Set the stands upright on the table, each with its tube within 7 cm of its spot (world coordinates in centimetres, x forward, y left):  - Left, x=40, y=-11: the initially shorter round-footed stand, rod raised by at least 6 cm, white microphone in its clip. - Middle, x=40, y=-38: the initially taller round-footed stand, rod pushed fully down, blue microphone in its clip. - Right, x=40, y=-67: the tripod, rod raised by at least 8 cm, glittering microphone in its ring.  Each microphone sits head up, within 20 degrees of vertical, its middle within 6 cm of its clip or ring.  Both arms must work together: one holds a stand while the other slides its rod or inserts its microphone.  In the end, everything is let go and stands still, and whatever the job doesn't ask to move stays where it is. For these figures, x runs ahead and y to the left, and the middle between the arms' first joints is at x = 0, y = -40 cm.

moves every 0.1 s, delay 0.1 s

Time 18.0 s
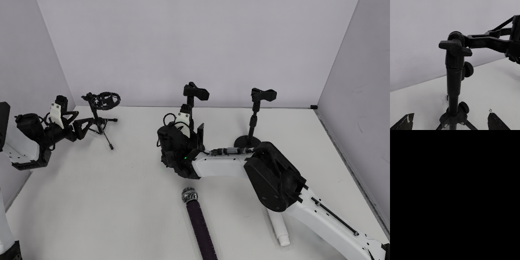C540 R497639424534506594406501533077 L400637433550507586587499450079

hold
hold
R500500499500501500460
R500500499500501500460
R500500500500500500460
R499501500500500500462
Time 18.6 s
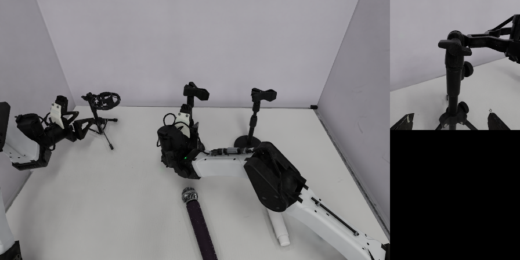C540 R497639424534506594406501533035 L400638433550507586587499450079

R499501500500500500468
R499501500500500500477
R499500500500500500477
R499500500500500500477
R499486500 L516496485500505501500
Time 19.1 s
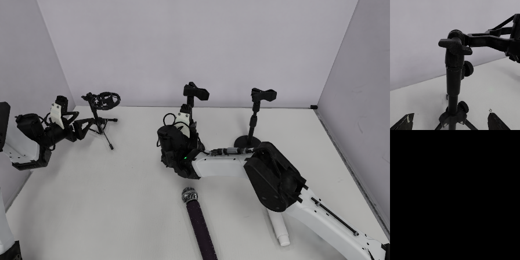C540 R496639424533506594406501533024 L400638433550507586587498450079

R500471500 L531494469500509501500
R498461488 L545490455500513501500
R497451477 L552477449504517501500
R495449462500495501490 L552465450508518502500
R492448449501490502490 L551464451509519502500
